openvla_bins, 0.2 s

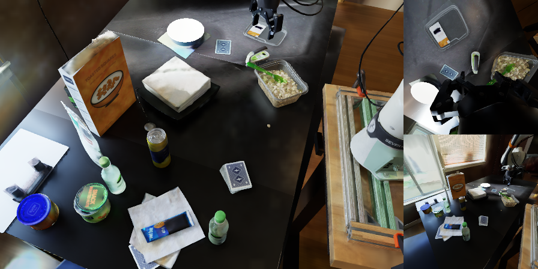R 220 -372 1109, 0 56 83, 51 71 -48, 84. Camera 856, 0 -56 -83

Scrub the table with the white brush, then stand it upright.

128 128 128 128 128 128 255
